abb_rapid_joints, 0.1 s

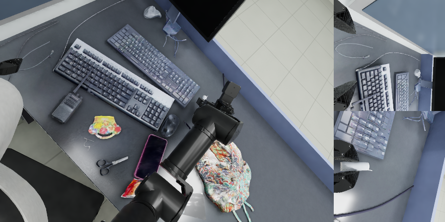R joints -41 -17 -6 -68 17 60 38, 658 -418 60, 64 6 -77, 10 -100 0, 17. L joints 23 23 19 -157 62 73 32, 380 229 173, 81 -12 -58, -14 -99 0, 92. Camera 113 -159 848, 46 -15 -88, 39 -85 35
T_ROB_R: MoveAbsJ [-40.6,-17.2,-6.1,-67.8,16.9,60.2,37.5], vmax, fine, tool0;
T_ROB_R: g_MoveTo 17.0;
T_ROB_L: MoveAbsJ [22.6,23.1,19.5,-157.4,62.3,73.0,31.8], vmax, fine, tool0;
T_ROB_L: g_MoveTo 92.4;

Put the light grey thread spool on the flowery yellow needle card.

T_ROB_R: MoveAbsJ [-39.7,-17.4,-5.3,-69.6,15.0,59.2,34.8], vmax, fine, tool0;
T_ROB_R: g_MoveTo 0.0;
